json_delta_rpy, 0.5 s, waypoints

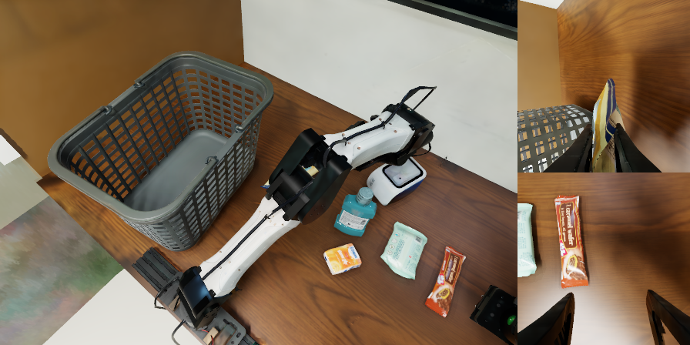R 329 -195 130, 51 -2 -86, -2 -100 0, 56. L 492 241 141, 21 78 -59, -1 -60 -80, 17. Camera -38 61 727, 46 37 -80, 63 -78 0

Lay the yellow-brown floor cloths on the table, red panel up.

{"right": {"position": {"x": -0.2, "y": -0.1, "z": 0.2}, "rotation": {"roll": 0.0, "pitch": -0.1, "yaw": 0.0}}, "left": {"position": {"x": -8.7, "y": 26.2, "z": -57.2}, "rotation": {"roll": -0.3, "pitch": -2.8, "yaw": 7.6}, "grip": 0.00}}
